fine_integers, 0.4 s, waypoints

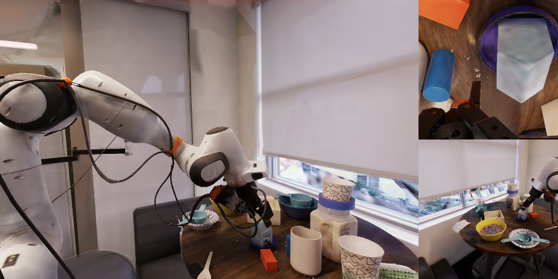R 606 -32 93, 47 3 -88, -6 100 0, 69. Camera 172 -554 407, 43 90 -7, 90 -44 -2
60584,-3223,9287,-785,26560,186,6932

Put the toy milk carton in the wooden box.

62013,-2474,4575,-737,26541,196,7025
